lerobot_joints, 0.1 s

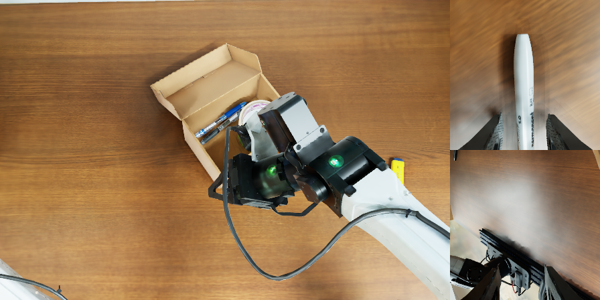R joints 34 83 64 -43 -36 40, 228 22 206, -1 70 -71, 1 -71 -70, 32. L joints 44 138 109 -59 10 79, 354 556 14, 13 -10 -99, -56 -83 1, 31. Camera 30 33 916, 36 -2 -93, -3 -100 1
{"right_j1.pos": 34.5, "right_j2.pos": 82.9, "right_j3.pos": 64.5, "right_j4.pos": -43.4, "right_j5.pos": -35.6, "right_j6.pos": 40.3, "right_grip.pos": 34, "left_j1.pos": 43.7, "left_j2.pos": 138.1, "left_j3.pos": 109.1, "left_j4.pos": -59.3, "left_j5.pos": 9.7, "left_j6.pos": 78.6, "left_grip.pos": 33}

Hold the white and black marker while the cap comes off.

{"right_j1.pos": 34.5, "right_j2.pos": 83.8, "right_j3.pos": 64.8, "right_j4.pos": -43.4, "right_j5.pos": -35.3, "right_j6.pos": 40.4, "right_grip.pos": 37, "left_j1.pos": 43.7, "left_j2.pos": 138.1, "left_j3.pos": 109.1, "left_j4.pos": -59.3, "left_j5.pos": 9.7, "left_j6.pos": 78.6, "left_grip.pos": 33}
